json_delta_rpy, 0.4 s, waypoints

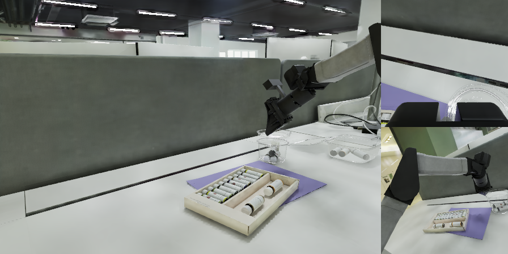R 592 -174 120, 76 22 -62, 26 -97 -3, 0. Camera 56 535 330, 80 -56 -21, -57 -82 -3

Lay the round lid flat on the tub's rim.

{"arm": {"position": {"x": 3.4, "y": -1.3, "z": -11.7}, "rotation": {"roll": -0.3, "pitch": -1.4, "yaw": 0.8}}}
